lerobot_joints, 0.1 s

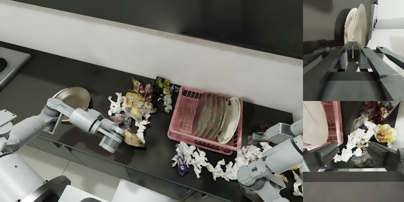R joints 147 -101 -51 -112 -46 139 -42, 446 -372 212, 16 0 -99, 1 -100 0, 67. L joints 46 69 -3 -98 -29 135 106, 391 527 76, 28 84 -46, 14 44 89, 2. Camera 15 -10 981, 53 18 -83, 33 -94 0
{"right_j1.pos": 146.9, "right_j2.pos": -100.8, "right_j3.pos": -51.5, "right_j4.pos": -111.5, "right_j5.pos": -46.2, "right_j6.pos": 139.0, "right_j7.pos": -41.5, "right_grip.pos": 90, "left_j1.pos": 46.3, "left_j2.pos": 68.7, "left_j3.pos": -3.3, "left_j4.pos": -97.7, "left_j5.pos": -29.3, "left_j6.pos": 134.8, "left_j7.pos": 106.2, "left_grip.pos": 2}

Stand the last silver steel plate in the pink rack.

{"right_j1.pos": 147.3, "right_j2.pos": -100.7, "right_j3.pos": -51.6, "right_j4.pos": -111.5, "right_j5.pos": -46.3, "right_j6.pos": 139.1, "right_j7.pos": -41.5, "right_grip.pos": 92, "left_j1.pos": 41.9, "left_j2.pos": 70.5, "left_j3.pos": -9.5, "left_j4.pos": -103.9, "left_j5.pos": -32.2, "left_j6.pos": 139.7, "left_j7.pos": 107.0, "left_grip.pos": 0}
